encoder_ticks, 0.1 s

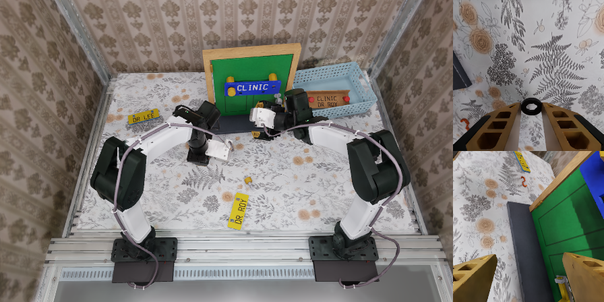R joints 22 100 59 4 -29 -59, 402 -56 134, 45 71 -54, 84 -15 52, 73. L joints -33 100 72 -54 0 67, 289 125 83, 11 -6 -99, -98 16 -11, 23. Camera -181 22 950, 49 3 -87, 0 -100 -3
2301,3190,2721,2090,1714,1377,73,1671,3185,2862,1434,2044,2814,23

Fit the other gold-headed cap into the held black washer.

2336,3213,2782,1952,1748,1486,73,1690,3110,2833,1415,2049,2808,0
